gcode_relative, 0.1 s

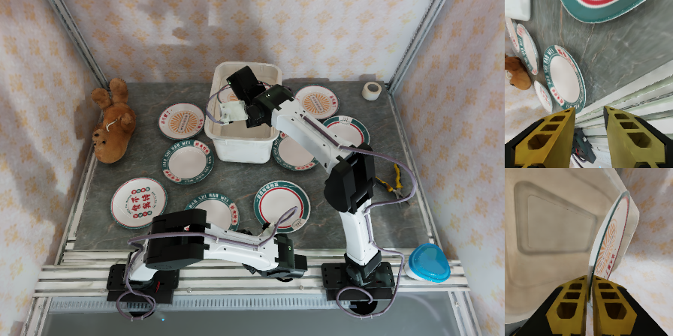R 446 -10 231, 66 6 -75, 73 19 66, 5. L 83 33 61, 50 41 -77, -55 -54 -64, 37. Camera -170 -5 946, 50 0 -87, -1 -100 0

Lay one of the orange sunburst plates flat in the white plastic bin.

T1 G91 G1 X0.3 Y0.1 Z-0.5 A0.0 B-0.2 C0.0 S0.0
T2 G91 G1 X-0.2 Y0.1 Z0.4 A-0.1 B-0.1 C-0.2 S35.7
